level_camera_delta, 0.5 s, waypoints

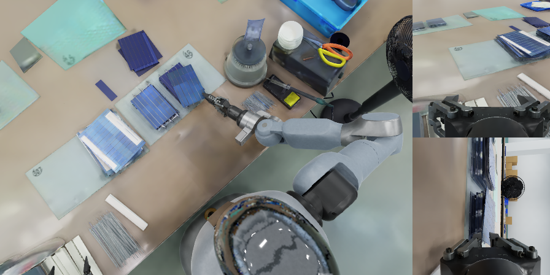R -5 1136 486, -78 22 59, -18 -97 13, 14. L -431 1064 -110, -21 57 79, 96 -2 28, 103. Camera 1176, 0 96 27, 100 0 0

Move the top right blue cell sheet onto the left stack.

R499499500501500501486
